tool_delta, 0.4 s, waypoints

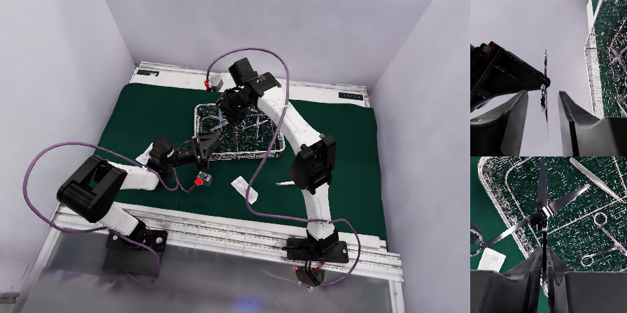R -18 735 548, -53 82 22, 40 1 91, 4. L -62 743 477, 96 2 29, -1 100 -1, 32. Camera 932, 0 88 48, 100 0 0

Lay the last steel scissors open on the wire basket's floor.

R499501502500500500496 L500501481500500500503
